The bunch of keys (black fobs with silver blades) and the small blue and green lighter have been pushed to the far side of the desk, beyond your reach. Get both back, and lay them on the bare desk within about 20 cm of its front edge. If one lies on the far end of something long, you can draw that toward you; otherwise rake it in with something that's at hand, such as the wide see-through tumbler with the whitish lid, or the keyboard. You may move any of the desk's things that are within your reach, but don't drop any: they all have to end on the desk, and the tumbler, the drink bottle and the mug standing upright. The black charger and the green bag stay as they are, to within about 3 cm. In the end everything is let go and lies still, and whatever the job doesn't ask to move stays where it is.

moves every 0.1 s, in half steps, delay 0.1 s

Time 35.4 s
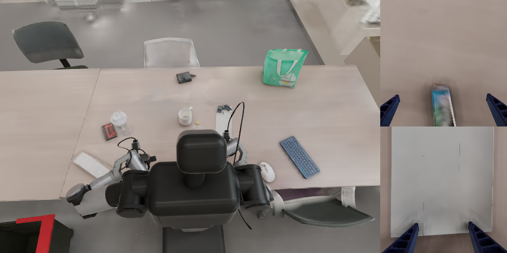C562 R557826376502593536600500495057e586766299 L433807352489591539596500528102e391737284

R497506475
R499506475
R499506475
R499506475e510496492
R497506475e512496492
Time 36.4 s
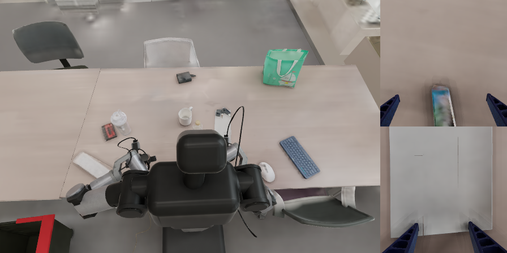C562 R556827369502593536600500495057e588765294 L433807352489591539596500528102e391737284

R500506492
R500506492
R500506492
R502506492
R502506492
R501484496
R500462500
R497446530
R496442554506502501500
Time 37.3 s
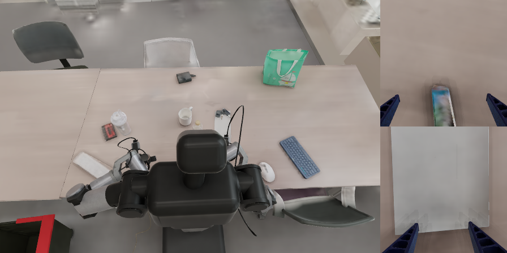C562 R556820371502594533600500495057e588765300 L433807352489591539596500528102e391737284

R494456570508502500500
R493472574506500499500e501492570
R495482567e504488564
R498486571506500499500
R495490575506500501500
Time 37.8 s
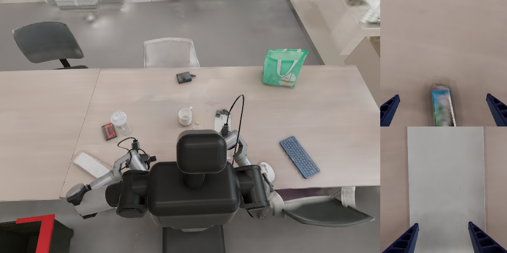C562 R555815386502593537600500495057e587764313 L433807352489591539596500528102e391737284

R495490577506500501500
R495488579
R493488576506500499500e495478560
R493488578506502499500e495476558
R495490575504500499500
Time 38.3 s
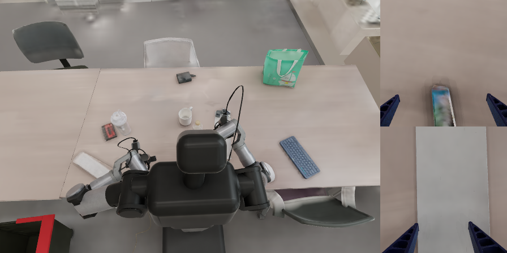C562 R553813407503591541600500495057e583760328 L433807352489591539596500528102e391737284

R495488577504500499500
R493488576506500501500
R492488572
R494492562504500501500
R494492552
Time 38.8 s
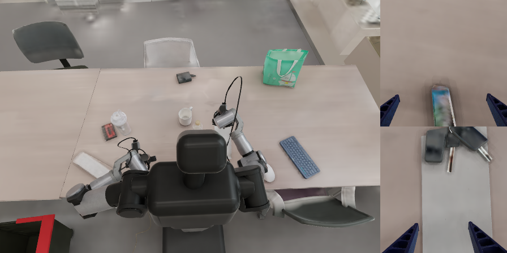C562 R552811423503590544600500495057e580755338 L433807352489591539596500528102e391737284

R495492542504500501500
R496492528
R495494521
R495496521
R495494523
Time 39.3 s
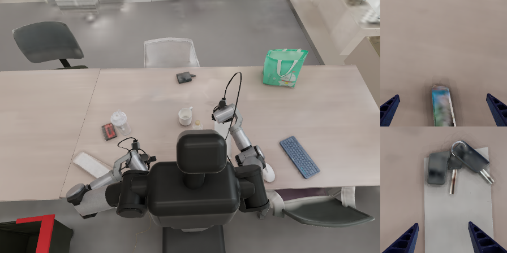C562 R552810429503589545600500495057e577752343 L433807352489591539596500528102e391737284

R496494520
R494494519502500500500
R494494519
R496494518
R497494514
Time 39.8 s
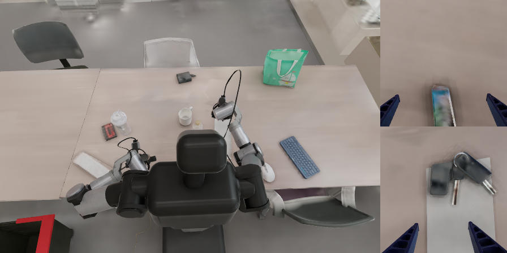C562 R552810433503589546600500495057e575750345 L433807352489591539596500528102e391737284

R496496509
R495496505
R495496503
R495496503
R495496503
R495496503
R498496502
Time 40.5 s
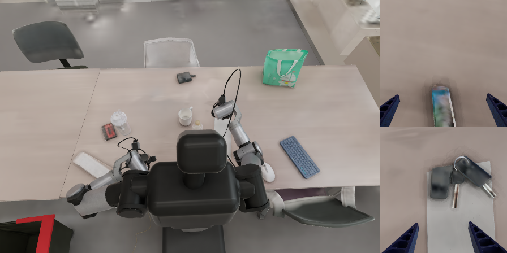C562 R551809434503589546600500495057e575750346 L433807352489591539596500528102e391737284

hold
hold
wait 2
R500514508
R500526518
R499536524496500499500
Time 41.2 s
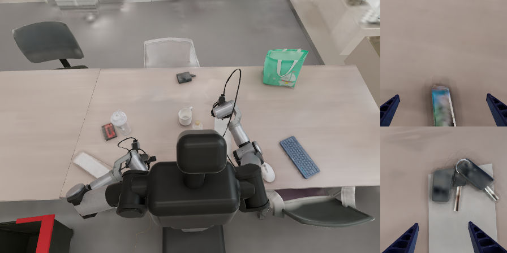C562 R551812436502589546600501495057e573748348 L433807352489591539596500528102e391737284

R500542527
R500544527
R501546523496502499500
R500538518
R501532515
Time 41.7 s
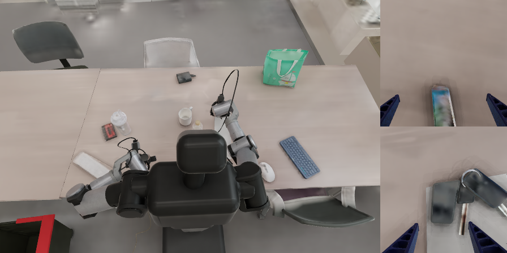C562 R551823443502590544600500495057e565743354 L433807352489591539596500528102e391737284

R504526511
R502522509
R501512504498500500460
R500504498498500500460
R499504496500500500460
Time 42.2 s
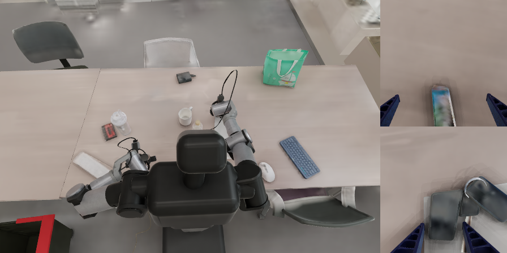C562 R551826445502590544600500495031e560738357 L433807352489591539596500528102e391737284

R502504498500500500469
R505504497498500500469
R505502497498502500469
R502480498
R502456498
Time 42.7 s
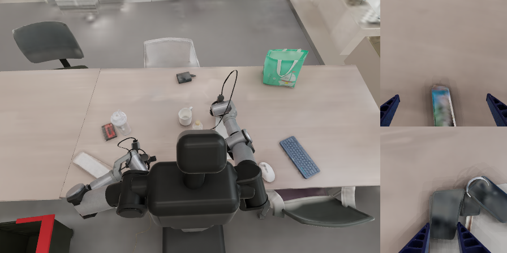C562 R551825444503590542600500494031e561738357 L433807352489591539596500528102e391737284

R501442504
R499442506
R501464506
R501486506e514494503
hold
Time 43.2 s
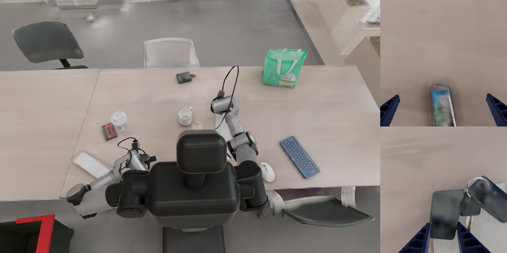C562 R551815444502590543600501494031e566740355 L433807352489591539596500528102e391737284

R503496505
R501496506
R501496506
R500496502
hold
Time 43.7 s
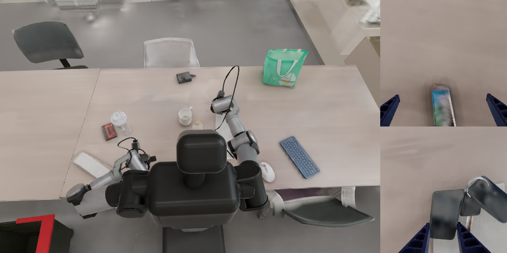C562 R551815445503590543600500494031e566739356 L433807352489591539596500528102e391737284

hold
R502504498
hold
hold
hold
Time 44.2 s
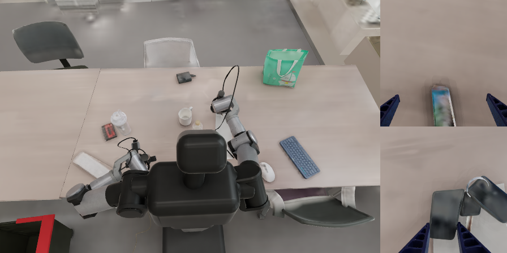C562 R551815445503590543600500494031e568741354 L433807352489591539596500528102e391737284

hold
R508500475500502500490
R515500450500506500490
R521504435500508500490
R519502435502508500490
R518500440502506498490
R518500438500506500490
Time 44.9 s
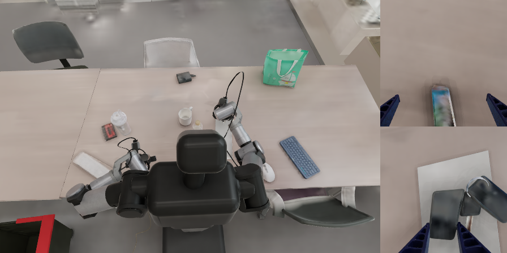C562 R556815430506590543599500487031e578750344 L433807352489591539596500528102e391737284

R519500435500508500490
R524502432500510500490
R513500460
R513500460502504500490
R519498445502508498490
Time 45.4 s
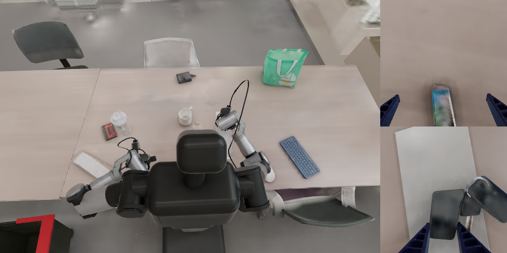C562 R559815416508590543598500481031e585756333 L433807352489591539596500528102e391737284

R525504428500510498490
R513500460
R514500458500504500490
R519498445500508500490
R524502430500510500490
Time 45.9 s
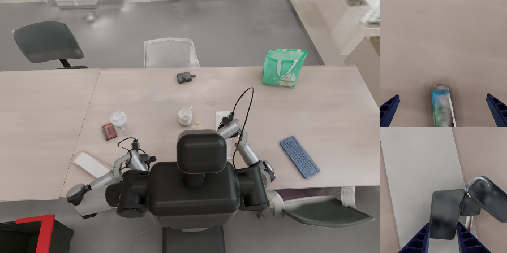C562 R564816399512590542596500474031e590760321 L433807352489591539596500528102e391737284

R515500460
R516500458500506500490
R521498443500508500490
R525502428500510500490
R516500458500506500490e524494468
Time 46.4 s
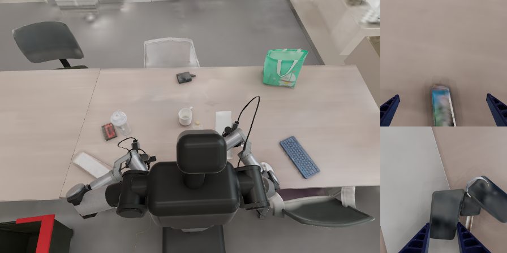C562 R568816387514590541595500468031e595761310 L433807352489591539596500528102e391737284

R516500458500506500490e524490468
R519498445502508498490
R521504427500508500490
R512502456
R516500458500506500490
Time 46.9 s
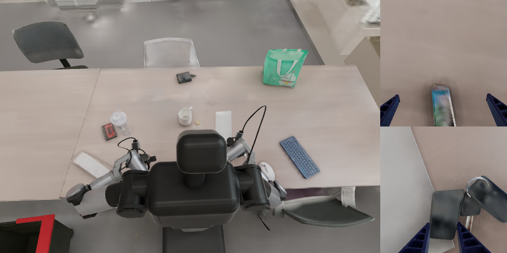C562 R572817374516590540593500463031e600759297 L433807352489591539596500528102e391737284

R521498445500510498490
R524502430498510500490
R514502458e517482463
R516506458500506498490
R515508450502506498490
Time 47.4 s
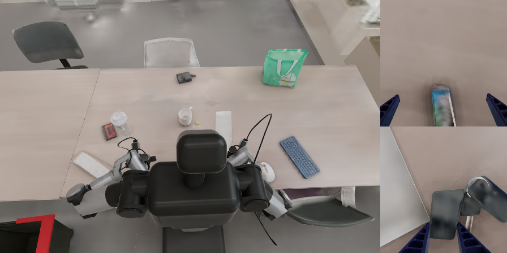C562 R577817362519590540590500456031e603756286 L433807352489591539596500528102e391737284

R515512442500506500490
R509506467
R507512479
R508516481500502500490
R510520476
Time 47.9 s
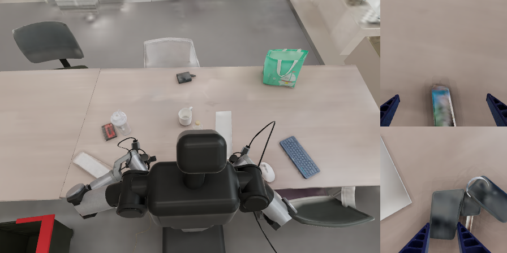C562 R579820353520590539589500454031e604752277 L433807352489591539596500528102e391737284

R508516481498504500490
R505510489
R503510497
R500512500
R502516498
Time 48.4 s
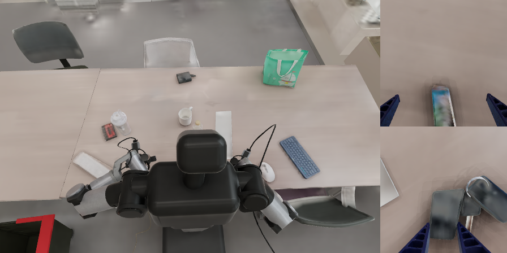C562 R580823350521590538588500453031e604751275 L433807352489591539596500528102e391737284

R500516498
R501516496
R500510498
R500504498
hold
